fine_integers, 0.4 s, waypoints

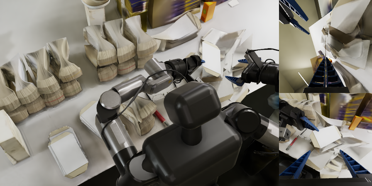R 236 -409 180, 74 32 -59, 37 -93 -4, 101. L 344 -316 164, 3 -88 -47, 12 47 -87, 2. Camera -317 385 1667, 39 -23 -89, -50 -87 0
23645,-40864,18040,-25865,-4714,-13016,10100,34444,-31600,16377,1352,26138,-15657,166

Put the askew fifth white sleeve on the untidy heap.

23645,-40864,18040,-25865,-4714,-13016,10100,34130,-32155,14073,1455,26174,-15690,0
